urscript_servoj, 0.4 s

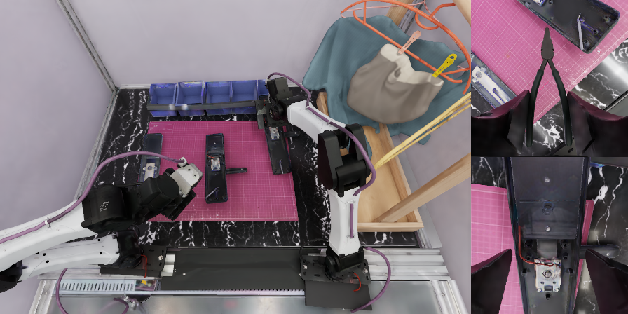R joints 21 125 98 -28 7 7, 499 -124 73, 58 10 -81, 20 -98 2, 86. L joints -64 45 45 -50 -24 -9, 148 158 175, 63 -33 -70, -64 -74 -23, 47. Camera -119 -28 857, 51 4 -86, 6 -100 -1
servoj([0.3740, 2.1901, 1.7140, -0.4811, 0.1284, 0.1288]) # right
rq_move(0) # right
servoj([-1.1090, 0.7882, 0.7786, -0.8801, -0.4250, -0.1523]) # left
rq_move(117) # left

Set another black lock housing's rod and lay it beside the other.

servoj([0.3726, 2.2441, 1.7158, -0.4323, 0.1287, 0.1278]) # right
rq_move(254) # left
